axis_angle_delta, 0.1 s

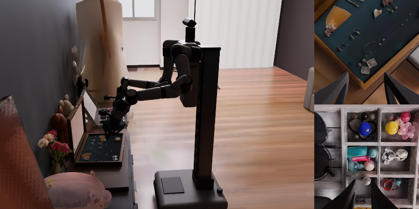R 527 -184 36, 35 1 -94, 0 -100 -1, 20. L 526 445 153, 26 -28 -92, -74 -68 0, 48. Base. Camera 438 1914 853, -10 -93 -34, -99 10 0

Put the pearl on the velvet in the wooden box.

right position: -0.2 -0.1 -0.2; rotation: -0.25 0.96 -0.12 0.2; gripper: 2.1
left position: 0.0 0.0 0.0; gripper: 5.0
base: 0.0 0.0 0.0
